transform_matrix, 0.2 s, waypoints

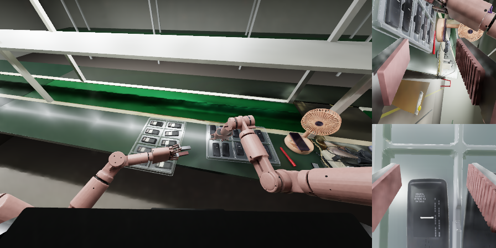R 606 -209 55, 42 -3 -91, -8 -100 0, 56. L 442 3 168, 35 -90 -25, 9 -23 97, 40. Base. Camera 63 -2 761, 70 2 -71, 2 -100 -1
right matrix: 0.904 -0.076 0.422 0.606 -0.069 -0.997 -0.031 -0.209 0.423 -0.001 -0.906 0.055; gripper: 0.056
left matrix: 0.933 0.092 0.349 0.442 0.361 -0.231 -0.904 0.003 -0.002 0.969 -0.248 0.168; gripper: 0.040
base: 0.000 0.000 0.000

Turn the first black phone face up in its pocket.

right matrix: 0.901 -0.092 0.423 0.624 -0.084 -0.996 -0.037 -0.204 0.425 -0.002 -0.905 0.044
left matrix: 0.932 0.094 0.349 0.443 0.362 -0.229 -0.904 0.003 -0.005 0.969 -0.247 0.168
base: 0.000 0.000 0.001
